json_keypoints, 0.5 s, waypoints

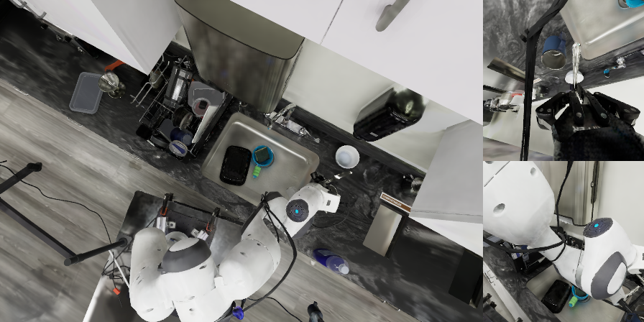R 484 -542 364, 46 -44 -77, 70 71 2, 14. Camera 304 -224 1346, 16 5 -99, 31 -95 0
{"arm": {"points": [428.4, -489.5, 456.4, 472.1, -553.8, 363.5, 495.8, -529.7, 364.1]}}

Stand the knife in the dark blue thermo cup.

{"arm": {"points": [437.7, -566.6, 446.8, 490.9, -639.2, 366.9, 505.6, -625.6, 366.9]}}
